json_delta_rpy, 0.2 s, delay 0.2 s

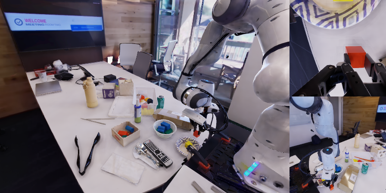R 311 -185 56, -2 -4 -100, 99 -11 -1, 29. Camera 33 536 657, 65 -61 -46, -67 -74 2

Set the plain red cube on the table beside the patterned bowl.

{"arm": {"grip": 0.00}}
